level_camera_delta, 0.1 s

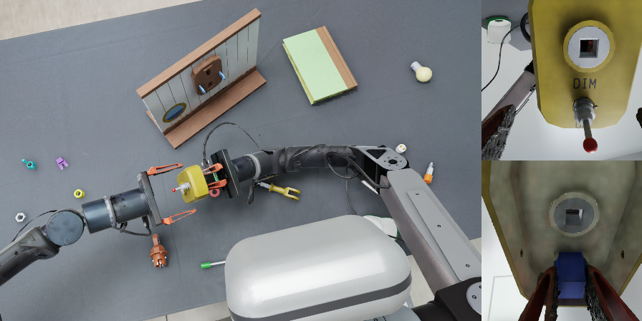R -84 796 174, -74 -56 -38, 33 19 -92, 18. L -116 775 153, 88 32 36, -31 -19 93, 89. Camera 1029, 0 96 27, 100 0 0

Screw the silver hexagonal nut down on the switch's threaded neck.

R500500500500500500482 L443503492496494508501
